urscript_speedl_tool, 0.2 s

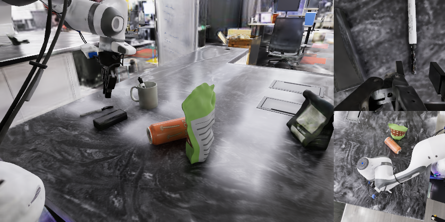R -251 331 791, -24 97 -10, -45 -2 89, 36. Camera 409, -1 47 88, 100 3 0

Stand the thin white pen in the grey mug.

speedl(in_tool([0.001, 0.000, 0.003, 0.02, -0.02, 0.00]), a=5)
rq_move(153)
